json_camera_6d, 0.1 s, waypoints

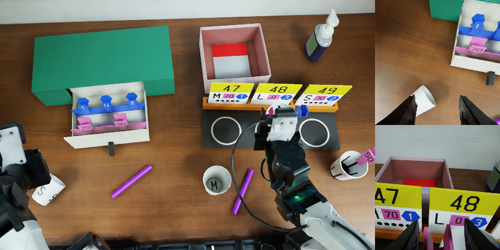R 210 -31 785, 0 -84 54, 100 -5 -7, 37. L -338 71 671, -21 -28 94, 95 -30 12, 36. Camera 897, 1 -36 -93
{"right": {"position": [0.210, -0.031, 0.785], "rotation": [-0.086, -0.539, -0.838, 0.996, -0.048, -0.072], "gripper": 0.037}, "left": {"position": [-0.338, 0.071, 0.671], "rotation": [-0.242, -0.914, -0.326, 0.947, -0.295, 0.123], "gripper": 0.036}}

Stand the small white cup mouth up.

{"right": {"position": [0.210, -0.013, 0.772], "rotation": [-0.083, -0.512, -0.855, 0.996, -0.071, -0.055], "gripper": 0.038}, "left": {"position": [-0.338, 0.071, 0.672], "rotation": [-0.242, -0.914, -0.326, 0.947, -0.295, 0.123], "gripper": 0.037}}
